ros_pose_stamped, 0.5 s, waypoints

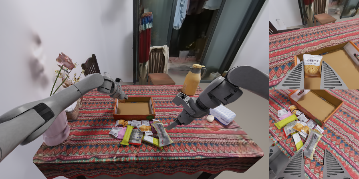R 451 -198 152, 28 25 -93, 67 -74 0, 68. L 731 112 125, 63 -17 -76, -28 -96 -2, 56. Base. Camera 49 23 678, 82 0 -57, 0 -100 0
right_pose: {position: {x: 0.4508, y: -0.1976, z: 0.1522}, orientation: {x: -0.916, y: -0.352, z: -0.180, w: 0.067}}
right_gripper: {position: 0.0676}
left_pose: {position: {x: 0.7306, y: 0.1118, z: 0.1251}, orientation: {x: 0.928, y: -0.136, z: 0.344, w: 0.040}}
left_gripper: {position: 0.0559}
base: {forward: 0.0000, left: 0.0000, turn_left: 0.000}

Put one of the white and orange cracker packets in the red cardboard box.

right_gripper: {position: 0.0670}
left_pose: {position: {x: 0.7640, y: 0.0970, z: 0.0499}, orientation: {x: 0.927, y: -0.017, z: 0.375, w: 0.005}}
left_gripper: {position: 0.0548}
base: {forward: 0.0000, left: 0.0000, turn_left: -0.001}
